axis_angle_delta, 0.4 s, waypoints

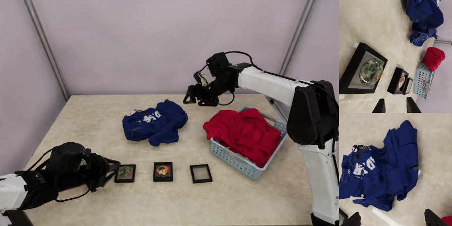R 478 -84 158, 36 55 -75, 36 -83 -43, 76. L 223 196 80, 60 -60 -53, 39 -37 85, 22. Camera -174 15 648, 77 0 -64, 0 -100 0

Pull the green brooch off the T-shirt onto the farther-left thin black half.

right gripper: 7.7
left position: -1.8 1.8 6.1; rotation: 0.65 0.75 -0.07 3.7
